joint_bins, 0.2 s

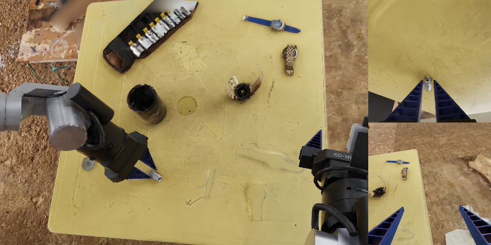R joints 2 -8 2 -120 -14 56 -95, 440 -203 166, 80 16 -57, 18 -98 -2, 103. L joints -46 63 -83 -96 85 35 -26, 248 181 19, -6 -34 -94, 98 -19 1, 21. Camera 209 -135 857, 20 32 -93, 40 -89 -22

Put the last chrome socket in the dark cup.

128 128 128 128 128 128 128 255 128 127 128 129 128 128 128 54
